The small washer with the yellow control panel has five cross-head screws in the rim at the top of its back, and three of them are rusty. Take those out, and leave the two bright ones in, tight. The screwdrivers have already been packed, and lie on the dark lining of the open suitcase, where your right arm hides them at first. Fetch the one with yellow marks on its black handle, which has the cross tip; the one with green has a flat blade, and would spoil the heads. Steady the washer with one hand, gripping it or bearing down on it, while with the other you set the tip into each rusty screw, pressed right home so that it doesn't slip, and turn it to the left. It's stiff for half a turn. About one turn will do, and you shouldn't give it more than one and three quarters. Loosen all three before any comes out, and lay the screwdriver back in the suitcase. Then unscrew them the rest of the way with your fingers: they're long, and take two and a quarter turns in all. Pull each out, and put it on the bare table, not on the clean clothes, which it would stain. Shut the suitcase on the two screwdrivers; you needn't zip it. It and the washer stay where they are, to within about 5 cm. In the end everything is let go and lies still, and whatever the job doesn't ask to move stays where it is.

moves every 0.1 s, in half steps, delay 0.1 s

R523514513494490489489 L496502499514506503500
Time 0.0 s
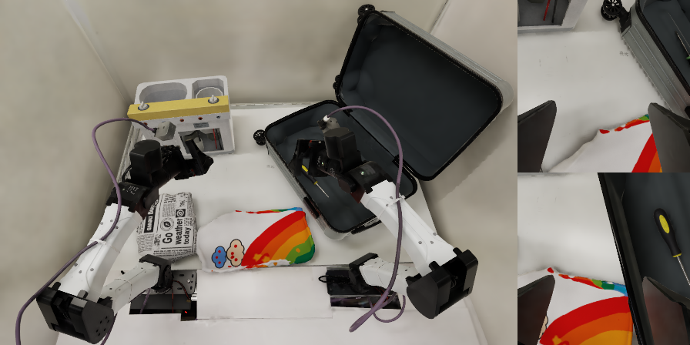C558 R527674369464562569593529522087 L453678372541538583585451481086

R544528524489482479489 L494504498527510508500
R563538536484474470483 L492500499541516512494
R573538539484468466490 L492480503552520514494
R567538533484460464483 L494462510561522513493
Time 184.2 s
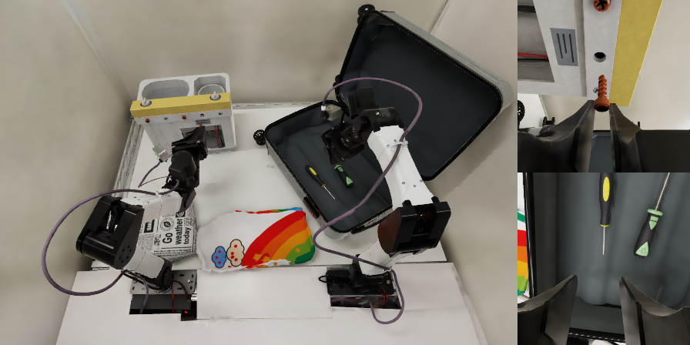C558 R553679376477591535581498559042 L452679409487498599508400499013

L506494511482502676490
L506486511484504676490
L503488510485502679490
L518512498481514636490
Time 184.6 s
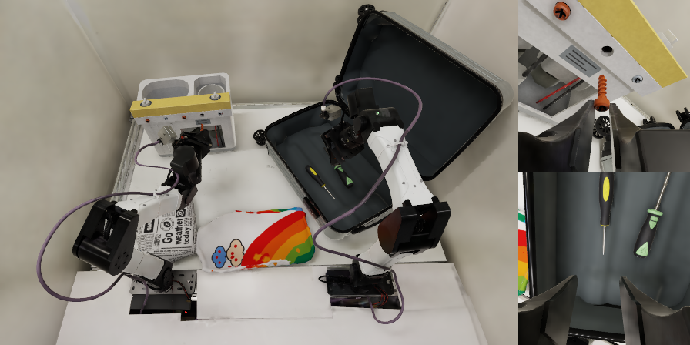C558 R553679376477591535581498559042 L451683408491498600577436505013

L532534489475522591490
L532534491476520551490
L542538486473526530490
L554540483471530519490
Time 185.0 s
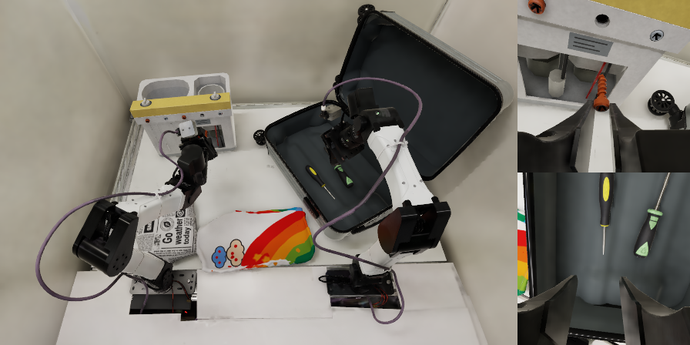C558 R553679376477591535581498559042 L452692405498509600595469505013

L555526487479528511490
L562530484476530508490
L565536483473532504490
L556524488477528504490
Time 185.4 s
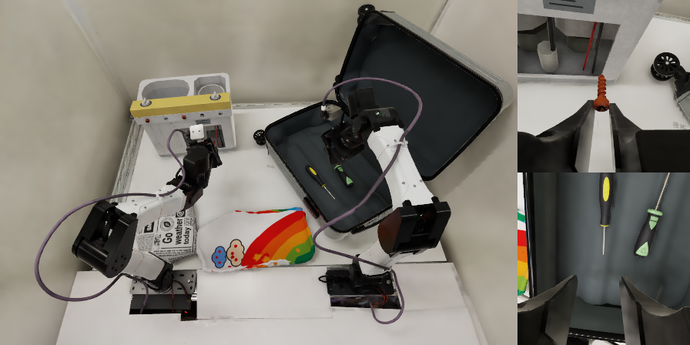C558 R553679376477591535581498559042 L458700400508523597597475498013

L558536489473528502490
L561552487469528503490
L554546493473524502490
L548564498469522503490
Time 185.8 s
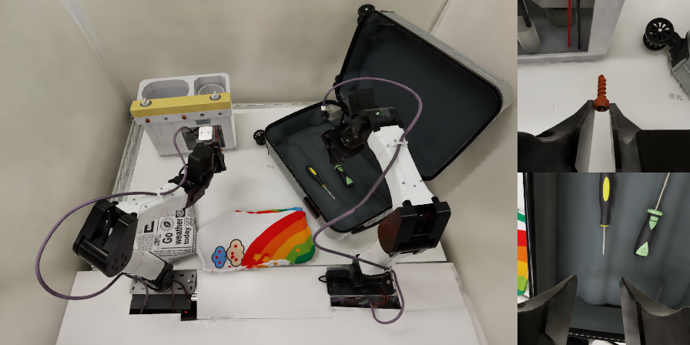C558 R553679376477591535581498559042 L464707396518536591597477489013

L540574503467520502490
L535572510470516501490
L528578515470514501490
L520572521471510502490
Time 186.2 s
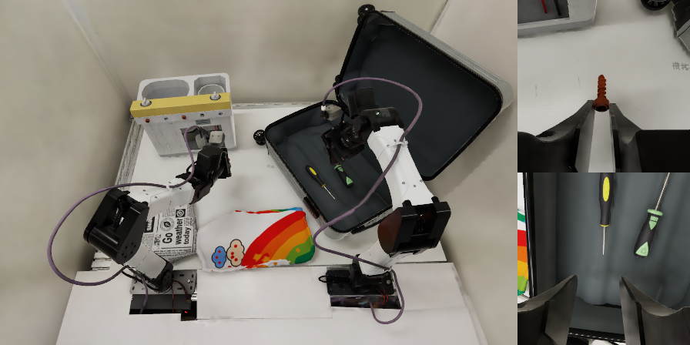C558 R553679376477591535581498559042 L467719393524551583597479485013

L514564525475508499490
L511554526479506498490
L513532520486506497490
L514526519493504497490
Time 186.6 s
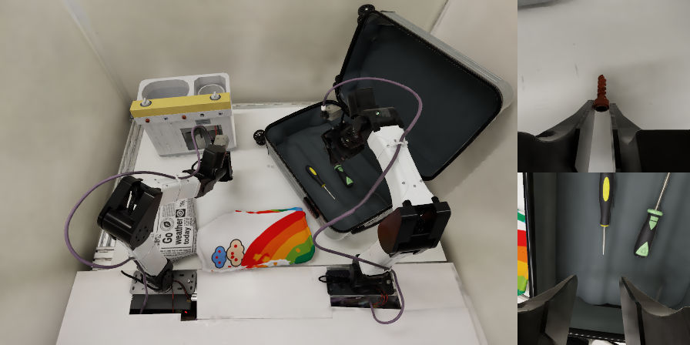C558 R553679376477591535581498559042 L467729393524561576597480486013

L514520519497504497490
L513522520
L513522522
L514518525500502494490
